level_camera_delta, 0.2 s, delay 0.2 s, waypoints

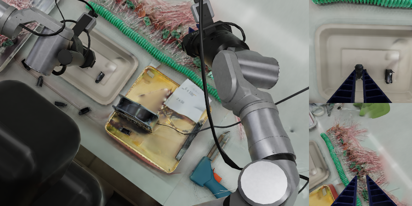R 103 978 371, -29 71 64, 91 1 41, 19. L -212 1145 350, 12 96 26, 85 3 -52, 14. Camera 1197, 0 98 17, 100 0 0

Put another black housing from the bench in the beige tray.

R501500500500500500499 L560504491471502516493
